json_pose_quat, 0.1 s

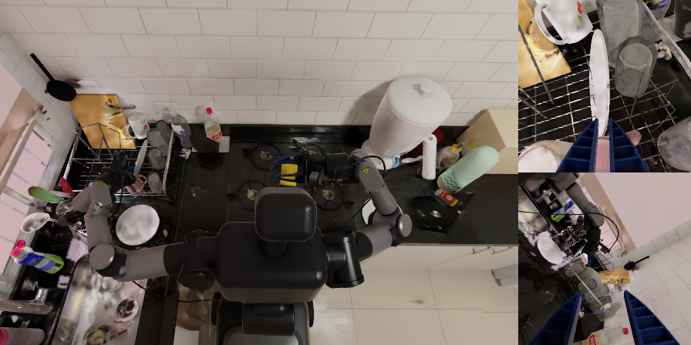R 278 -28 422, -2 99 -11, 52 10 85, 46. L 425 598 157, 76 -11 -64, -25 -96 -14, 11. Camera -197 49 1271, 48 -2 -88, 0 -100 2
{"right": {"position": [0.278, -0.028, 0.422], "rotation": [0.187, -0.196, -0.718, -0.642], "gripper": 0.046}, "left": {"position": [0.425, 0.598, 0.157], "rotation": [0.009, -0.893, 0.147, -0.425], "gripper": 0.011}}

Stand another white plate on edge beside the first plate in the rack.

{"right": {"position": [0.279, -0.028, 0.421], "rotation": [0.186, -0.197, -0.718, -0.641]}, "left": {"position": [0.424, 0.598, 0.168], "rotation": [0.010, -0.892, 0.147, -0.428], "gripper": 0.046}}
